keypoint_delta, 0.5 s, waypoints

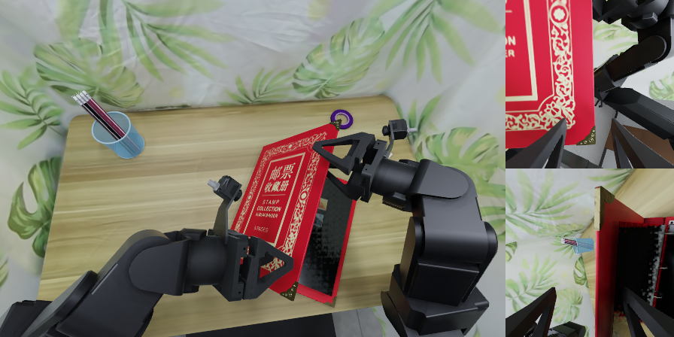R 143 370 162, -76 43 49, 41 90 -16, 68. L 51 355 -6, 89 45 -1, 44 -87 -20, 45. Camera 620, 5 93 35, 100 -5 0

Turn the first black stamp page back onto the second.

R537524485500505502509510498 L434503554500494512507489502
